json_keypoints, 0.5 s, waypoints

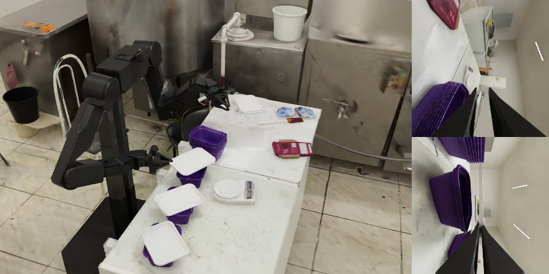R 269 -143 110, 96 28 0, 0 0 100, 4. L 409 227 215, 80 -55 -25, 20 -15 97, 21. Camera 934 -1451 1240, -29 77 -56, 93 36 0
{"right": {"points": [153.5, -176.0, 110.3, 268.8, -143.0, 97.7, 268.9, -143.0, 121.9]}, "left": {"points": [313.1, 292.9, 244.6, 412.7, 223.6, 234.7, 404.5, 229.8, 194.7]}}

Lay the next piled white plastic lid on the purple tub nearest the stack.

{"right": {"points": [154.4, -174.1, 74.8, 269.4, -140.0, 64.1, 269.6, -140.1, 84.1]}, "left": {"points": [313.2, 292.9, 244.6, 412.9, 223.5, 235.1, 404.5, 229.8, 194.1]}}
